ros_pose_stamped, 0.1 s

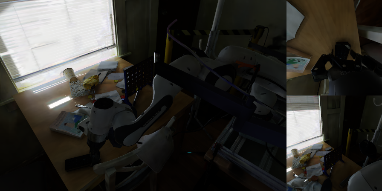R 463 709 23, 14 25 -96, -86 51 0, 71. Camera -19 880 784, 52 -57 -63, -73 -68 1
pose: {position: {x: 0.4632, y: 0.7086, z: 0.0229}, orientation: {x: -0.491, y: 0.859, z: 0.072, w: 0.125}}
gripper: {position: 0.0715}

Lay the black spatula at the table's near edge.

pose: {position: {x: 0.4646, y: 0.6734, z: 0.0613}, orientation: {x: -0.541, y: 0.834, z: 0.031, w: 0.106}}
gripper: {position: 0.0623}
